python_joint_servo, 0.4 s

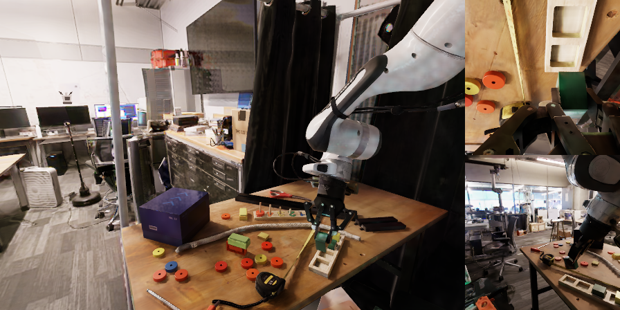R joints -30 -2 5 -143 25 121 -142, 378 -90 94, -9 45 -89, -99 -17 2, 27. Camera 132 481 487, 71 -66 -25, -69 -72 -3
arm.servo_j([-0.531, -0.027, 0.093, -2.501, 0.445, 2.114, -2.487])
arm.gripper.move(0.027)

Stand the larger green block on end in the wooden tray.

arm.servo_j([-0.544, -0.029, 0.091, -2.508, 0.476, 2.095, -2.539])
arm.gripper.move(0.000)
